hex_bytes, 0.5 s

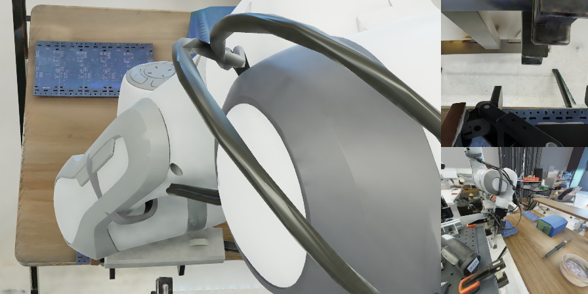R 41 855 245, 4 94 -34, -99 0 -11, 90. Camera 859, 15 87 46, 99 -17 0

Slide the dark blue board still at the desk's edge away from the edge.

74B8007EF80A7647F600B
